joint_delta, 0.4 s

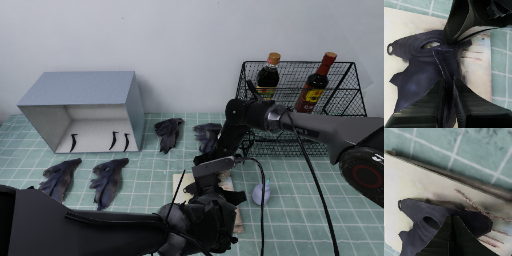R joints 28 123 -90 21 62 0, 326 -23 48, -20 28 -94, 31 -89 -33, 0. L joints -67 108 -60 51 36 -119, 255 -21 67, 54 -10 -83, 15 -97 21, 7. Camera 26 38 561, 69 -2 -72, -2 -100 1

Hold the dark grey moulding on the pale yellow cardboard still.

R500502512501485487500 L497508500500505500496
